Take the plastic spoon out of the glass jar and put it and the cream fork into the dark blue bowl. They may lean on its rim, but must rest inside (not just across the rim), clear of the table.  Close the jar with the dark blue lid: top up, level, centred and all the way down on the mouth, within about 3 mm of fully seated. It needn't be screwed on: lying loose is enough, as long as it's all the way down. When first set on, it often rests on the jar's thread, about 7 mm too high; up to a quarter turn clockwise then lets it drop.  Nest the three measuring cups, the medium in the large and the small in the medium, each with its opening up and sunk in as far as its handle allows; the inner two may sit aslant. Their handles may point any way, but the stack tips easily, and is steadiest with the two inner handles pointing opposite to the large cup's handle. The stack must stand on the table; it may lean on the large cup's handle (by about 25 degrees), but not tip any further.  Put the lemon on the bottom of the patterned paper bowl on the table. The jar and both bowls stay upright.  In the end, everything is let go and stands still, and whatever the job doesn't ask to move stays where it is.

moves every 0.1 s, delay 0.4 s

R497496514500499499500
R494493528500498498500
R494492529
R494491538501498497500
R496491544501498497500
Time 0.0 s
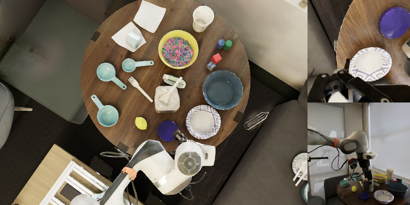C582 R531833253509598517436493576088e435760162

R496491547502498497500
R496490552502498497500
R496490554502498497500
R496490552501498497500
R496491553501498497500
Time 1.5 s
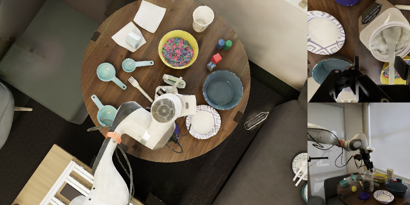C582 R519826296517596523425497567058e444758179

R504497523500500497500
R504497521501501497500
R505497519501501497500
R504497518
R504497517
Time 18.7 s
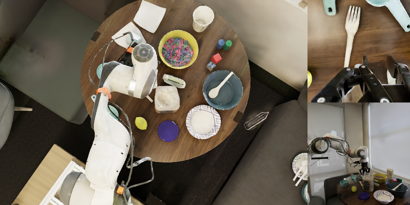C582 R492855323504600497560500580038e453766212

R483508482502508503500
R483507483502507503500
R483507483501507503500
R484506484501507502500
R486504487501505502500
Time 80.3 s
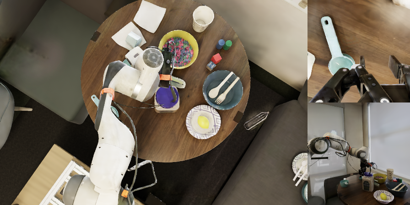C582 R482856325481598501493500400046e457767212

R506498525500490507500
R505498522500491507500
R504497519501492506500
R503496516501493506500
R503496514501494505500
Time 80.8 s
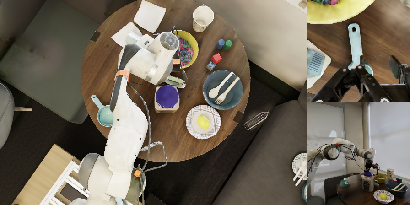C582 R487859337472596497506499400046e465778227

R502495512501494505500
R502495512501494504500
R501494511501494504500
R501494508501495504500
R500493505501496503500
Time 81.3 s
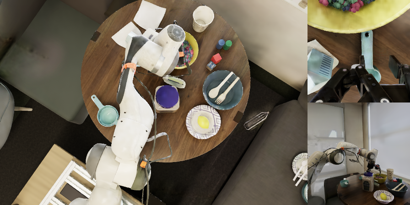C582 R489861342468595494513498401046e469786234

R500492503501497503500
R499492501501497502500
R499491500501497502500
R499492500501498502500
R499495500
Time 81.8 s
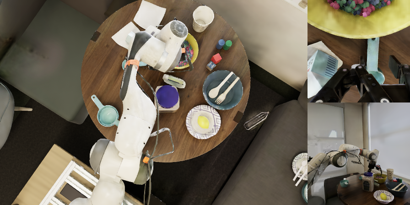C582 R490862345466594493515498401046e470790238

hold
hold
R499502500
hold
hold
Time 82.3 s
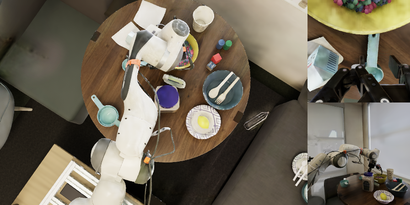C582 R490859345465593493518499402046e471791238

hold
hold
hold
R496509499
R493517499
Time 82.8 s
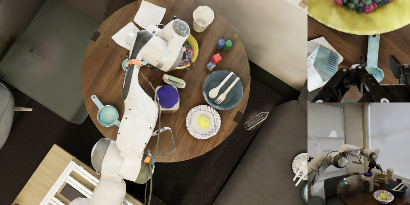C582 R490860345464593493518499402046e471792238

R492519498
R492522499
R492520499
R493518498
R493516498
R494513497
R495512497
R495510497
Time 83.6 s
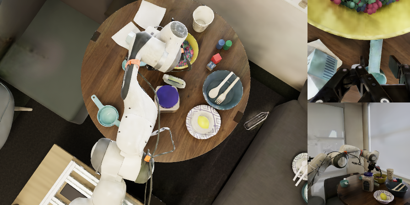C582 R487865345464593492518499402046e471792238

R495510496
R495508496
R496505496
R497502496
R498500496
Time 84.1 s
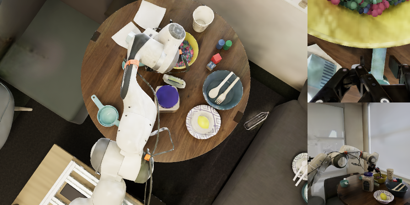C582 R486870345463593492518498402046e471792238

R498500496
R498500496
R497500495
R497501494500500499460
R498503495500500499460
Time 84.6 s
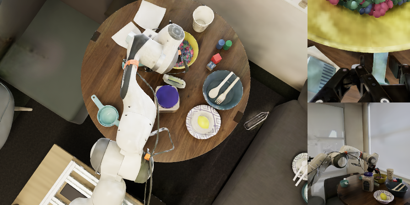C582 R485872345463593492518499402046e471791238

R500503497500500499460
R501503498500500500468
R502502500500500500478
R502502501500500500479
R502502501500500500479
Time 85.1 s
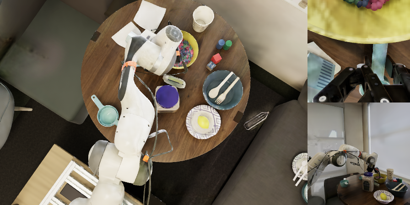C582 R485871344465593494518500402027e470789237

R501502501
R501502501
R501502501
R501502501
R501502501
R501502501
R501502501
R501502501
R501502501
R501502501
R501502501
R501502501
R501502501
R501502501
R501502501
R501502501
R501502501
R498489497500505498490
R494476493500509497490
R488464482500517494490
R481453471500523493490
R475448458500526491490
R471448448500528491490
R470455442500528491490
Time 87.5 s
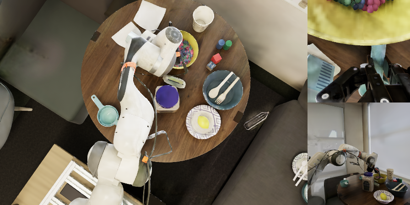C582 R485870344466594495514500401021e468786234

R471463439499528491490
R477475447499522492490
R479480447498521492490
R481483447497522491490
R484486455497519491490
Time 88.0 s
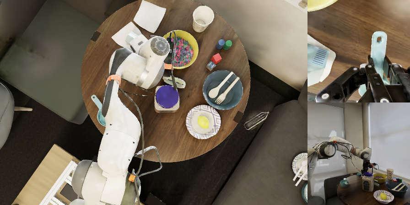C582 R479856335475597505485501401021e459771219

R483485453497520491490
R481484451497522490490
R484486457498519491490
R482487454497520490490
R481487452497521490490
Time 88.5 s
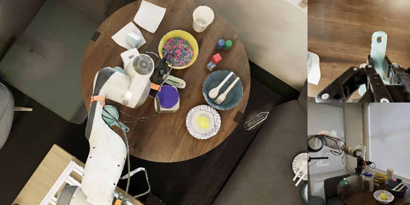C582 R473850319484598507460500408021e450762200

R484490458497519491490
R483490454497520490490
R483491451496521490490
R486492456496518491490
R485492452494520491490
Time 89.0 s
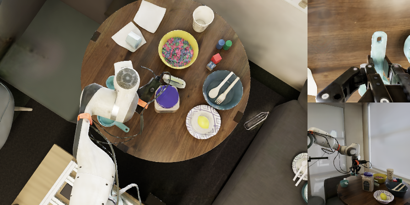C582 R468847307491599506441500419021e445759188

R485493448493522490490
R487494454494519491490
R487495453494519490490
R489495453493519491490
R491496454493519491490
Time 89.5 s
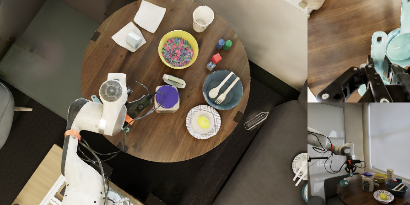C582 R462845295498600503425501434021e440759176

R495496464495515492490
R498498468495513492490
R499499471495512492490
R499500473495511492490
R499500475496510493490
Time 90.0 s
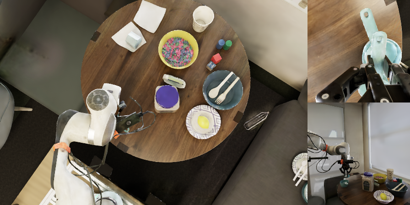C582 R456845282502600497413500450021e435760167

R500499477496509493490
R500498478496509493490
R500498479496509493490
R500498480496509493490
R500498481496508494490
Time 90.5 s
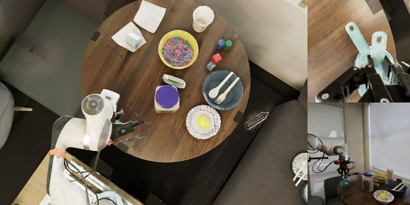C582 R454846275503600493409500459021e433761163

R501497484497506494490
R502496486497505494490
R503496488498504495490
R503496489498504495490
R503496489498504495490
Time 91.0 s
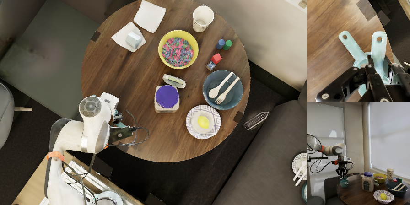C582 R453847272504599491406501465021e432761161

R503496490498504495490
R502496491498503495490
R502497494499502496490
R502498496499501497490
R502499498
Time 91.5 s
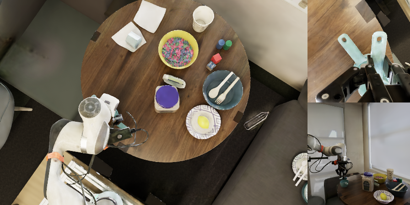C582 R453847271505599490406501467021e431761160

R502500500
R501501501
R500501502
R500501502
R500501502
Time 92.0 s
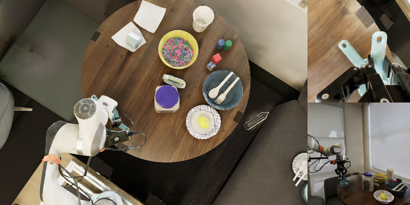C582 R453846268509599489405505469021e429762159

R500501502
R500501502
R500501502
R500500502
R500500502
R500499502
R500499502
R500498502
R500508503
R500515504
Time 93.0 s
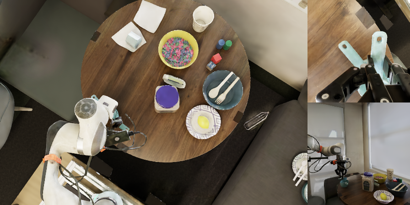C582 R453846268509599488405505469021e429762159

R500517504
R499520502501499499490
R499520501
R499516500
R498515499
R498514499
R498514499
R498514499
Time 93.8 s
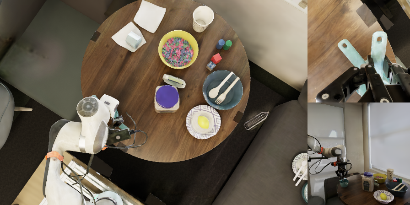C582 R454851270509599487405504468021e430761161

R498514499
R498515499
R498512499
R498509499
R498506500
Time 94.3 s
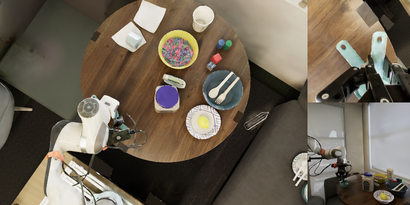C582 R454854269509599488405505468021e430761162

R497505500
R498504499501501499514
R498503499501501499514
R500501499501500500514
R500499499500500500507
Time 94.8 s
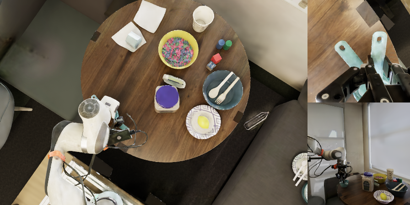C582 R454857270509599488406505468021e430761162

R501498498
R501498498
R501498498
R501499498
R501499498
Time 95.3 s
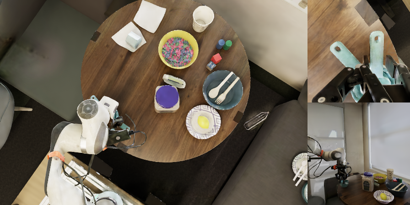C582 R453858270510599489405505468035e430761162

hold
hold
hold
hold
hold
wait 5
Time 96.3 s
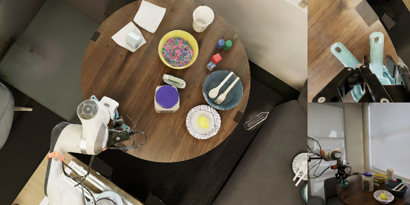C582 R453858269510599489405506468035e430761162

R499484503
R499470506
R509463514501500501500
R520463522502501501500
R528470525502501502500
R533476528501501503500
R534480531501500503500
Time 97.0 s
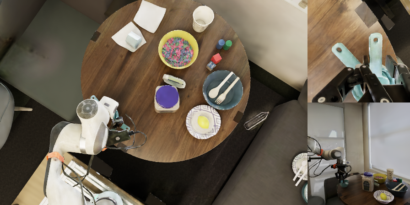C582 R454853270510599488405506469035e430761162

R533482533500500504500
R533482534500500504540
R533481535500500504540
R533481535500500503540
R533480535500500503539
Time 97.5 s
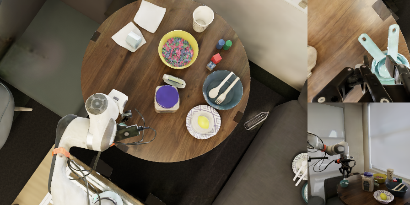C582 R464842276509599493404506472035e432760165

R534480536500500503529
R533481535500500503519
R536485536501500503509
R538488537501499503500
R537492536501499503500
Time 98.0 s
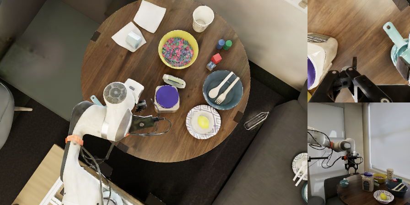C582 R476835285506600495404505474074e437759174

R538496537501499504500
R538499537501500504500
R536500535501500503500
R527501529500499503500
R522502526500499503500
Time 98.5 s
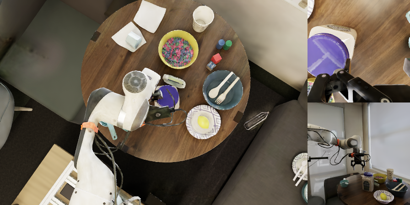C582 R490829294504600497403503476088e444759184

R518503524
R516503522
R515503520
R513503518501498502500
R511503516
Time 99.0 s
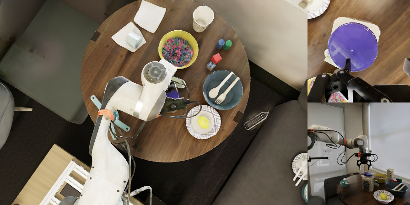C582 R501829302502600498402502478088e450760194

R510503515
R509502515
R509503515
R507502514
R505502512
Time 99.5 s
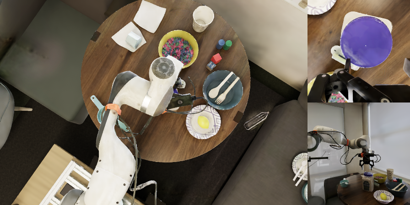C582 R506830306501600499402501479088e454761198

R502502511
R501502510
R500501509
R500501508
R499501506
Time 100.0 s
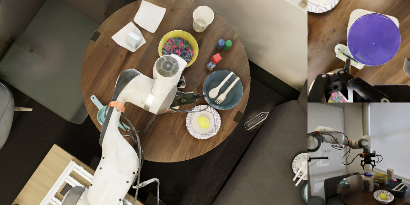C582 R509831307501600499402501479088e455762200

R498501504
R497500502
R496500501
R497499500
R497499500
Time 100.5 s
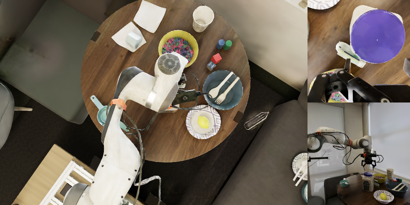C582 R510831309501600499403501477088e456763202

R498499499
R498500499
hold
hold
hold
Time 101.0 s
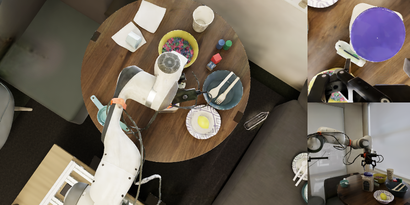C582 R510831310501600499403500476088e457763203

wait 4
R500506498
R501511498501501500500
R501515498
R502516499
R502514500
R502510501
R502509500
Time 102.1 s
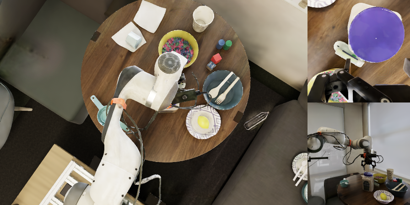C582 R509832310499600499403499477088e457763203

R503509499
R503509497
R503508498
R502505499
R502503500
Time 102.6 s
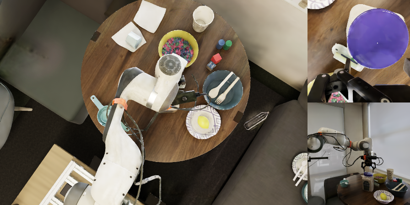C582 R509836309499600498403498477088e457763202

R501502501
R501502501
R501503501
R501502500
R501501500
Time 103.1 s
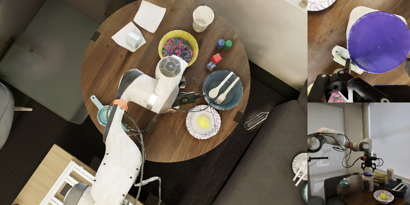C582 R509838308499600498403499478088e456763202

hold
hold
hold
hold
R500501501500500500486
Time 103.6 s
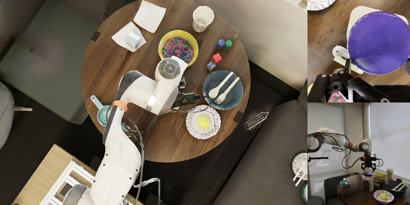C582 R510839308500600500402500478088e456763201

R500501501499500500486
R501501501499500500487
R501501501499500500488
R501501501499500500488
hold
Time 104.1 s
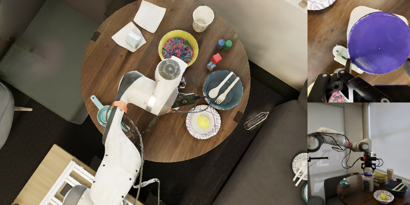C582 R510838308500600500403500478086e456762201

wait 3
R502503502502507501490
R504506502504513501490
R504507503504515501490
R506507502504520500490
R507507502503525500490
R508507502503528499490
R509507501502530499490
R507507501502523499490
R505507501502515499490
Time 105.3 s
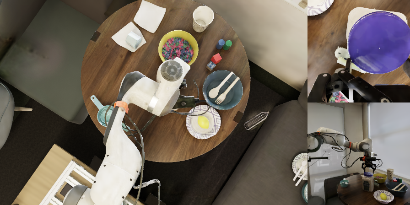C582 R511838308499600502400499490086e456762200

R503507501501508499490
R502507501501505499490
R502507501501504499490
R502507501501504499490
R501507501501503499490
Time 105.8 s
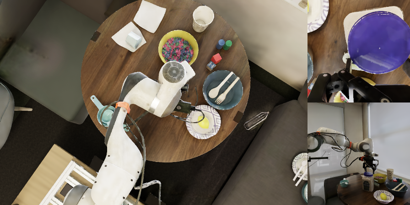C582 R512838308500600503401499515086e456762200

R501507500
R500507500
R500507499
R500507499
R500507499
